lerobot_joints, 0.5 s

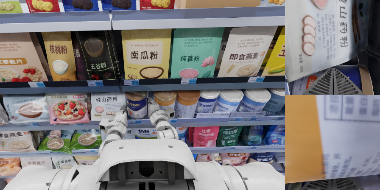R joints -77 -5 -24 -108 89 10 -20, 649 -25 114, 96 23 -17, -16 -5 -99, 0. L joints 74 38 45 -124 -109 -47 14, 589 112 111, 98 -12 -17, 17 -3 98, 0. Camera -104 2 795, 76 1 -65, -1 -100 -2
{"right_j1.pos": -77.3, "right_j2.pos": -4.6, "right_j3.pos": -23.6, "right_j4.pos": -108.5, "right_j5.pos": 89.1, "right_j6.pos": 10.3, "right_j7.pos": -20.1, "right_grip.pos": 0, "left_j1.pos": 73.9, "left_j2.pos": 38.2, "left_j3.pos": 45.2, "left_j4.pos": -124.5, "left_j5.pos": -109.4, "left_j6.pos": -47.0, "left_j7.pos": 14.2, "left_grip.pos": 0}

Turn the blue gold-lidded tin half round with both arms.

{"right_j1.pos": -86.1, "right_j2.pos": -0.5, "right_j3.pos": -28.7, "right_j4.pos": -113.7, "right_j5.pos": 79.3, "right_j6.pos": 20.1, "right_j7.pos": -19.9, "right_grip.pos": 0, "left_j1.pos": 69.9, "left_j2.pos": 35.5, "left_j3.pos": 46.0, "left_j4.pos": -120.8, "left_j5.pos": -110.4, "left_j6.pos": -45.1, "left_j7.pos": 14.9, "left_grip.pos": 0}
